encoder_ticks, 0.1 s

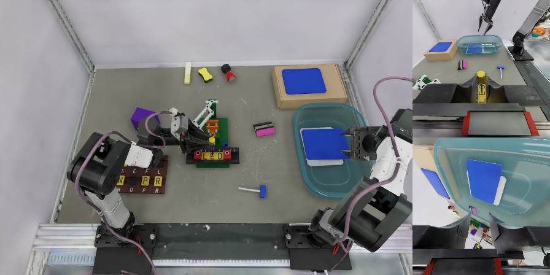R joints -38 73 56 -47 -18 56, 268 -410 146, 50 0 -86, -86 -1 -50, 49. L joints -21 100 33 75 69 -6, 273 29 161, 0 -100 5, -100 0 -1, 20. Camera -167 8 959, 49 4 -87, 1 -100 -4
1614,2877,2682,1508,1839,2681,49,1806,3190,2426,2900,2832,1975,20

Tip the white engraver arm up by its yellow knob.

1614,2877,2682,1508,1839,2681,50,1806,3190,2427,2899,2832,1975,12
